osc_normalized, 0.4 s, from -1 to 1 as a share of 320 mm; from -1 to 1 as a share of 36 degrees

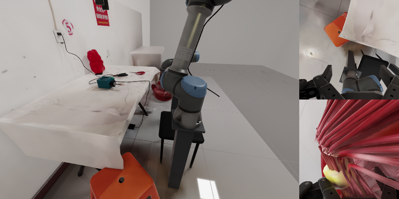R 122 -1235 232, -35 -28 -89, 67 59 -45, 72. L 334 512 1215, 0 0 -100, 31 -95 0, 86. Camera 121 932 1159, 14 -84 -52, -99 -16 0

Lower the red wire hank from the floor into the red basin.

[0.054, 0.045, 0.201, 0.016, -0.004, 0.002, -0.98, 0.000, 0.000, 0.000, 0.000, 0.000, 0.000, -0.98]
